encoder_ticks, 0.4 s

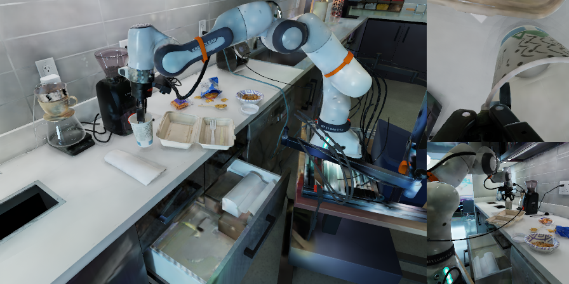R joints 23 46 7 -62 -5 116 2, 705 378 124, 12 8 -99, -46 89 2, 50. Camera 173 1139 630, 26 -79 -56, -95 -31 0
2314,2572,2133,1348,1987,3365,2076,50

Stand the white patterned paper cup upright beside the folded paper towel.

2371,2562,2128,1325,1978,3383,2143,50
